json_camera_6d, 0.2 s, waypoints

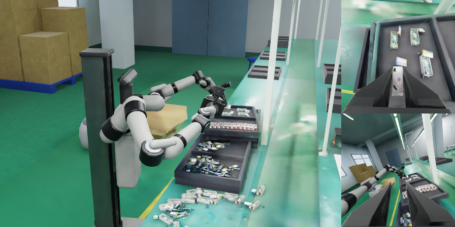R 211 -74 1735, 23 -51 83, 94 34 -5, 34. L 337 -56 2256, 65 76 8, -26 32 -91, 23. Base. Camera 875, 0 -94 -34
{"right": {"position": [0.211, -0.074, 1.735], "rotation": [0.259, -0.790, -0.556, 0.937, 0.345, -0.053], "gripper": 0.034}, "left": {"position": [0.337, -0.056, 2.256], "rotation": [0.715, -0.567, -0.409, -0.262, 0.325, -0.909], "gripper": 0.023}, "base": [0.000, 0.000, 0.000]}

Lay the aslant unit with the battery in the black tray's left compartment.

{"right": {"position": [0.210, -0.072, 1.736], "rotation": [0.264, -0.790, -0.554, 0.936, 0.348, -0.051], "gripper": 0.035}, "left": {"position": [0.336, -0.038, 2.263], "rotation": [0.717, -0.573, -0.397, -0.253, 0.316, -0.914], "gripper": 0.021}, "base": [0.000, 0.000, 0.000]}
